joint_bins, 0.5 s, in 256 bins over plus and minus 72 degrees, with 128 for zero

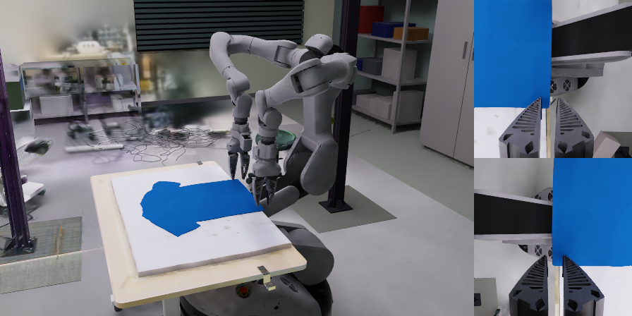R joints 21 -36 -125 -135 96 -62 -17, 299 -109 45, 5 0 -100, 100 0 5, 39. L joints -21 51 127 -142 -79 67 6, 299 167 46, 5 1 -100, -100 0 -5, 38. Camera 961 1686 828, -32 -88 -34, -94 34 0

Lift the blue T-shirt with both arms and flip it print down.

148 115 127 121 114 126 155 85 98 139 142 123 147 120 94 85
